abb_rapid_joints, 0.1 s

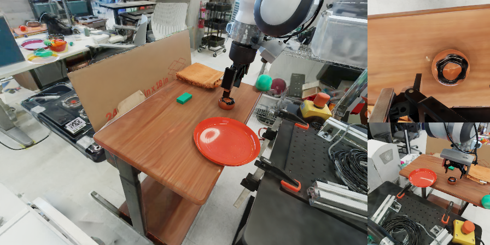R joints -4 25 -2 -131 0 156 -6, 528 -55 60, 0 0 -100, 0 100 0, 87. Camera 374 491 366, 40 -65 -65, -82 -57 7
MoveAbsJ [-4.0,24.6,-1.9,-130.8,0.3,156.2,-6.2], vmax, fine, tool0;
g_MoveTo 87.2;

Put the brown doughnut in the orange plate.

MoveAbsJ [-4.3,30.4,-1.6,-128.5,0.6,159.6,-6.4], vmax, fine, tool0;
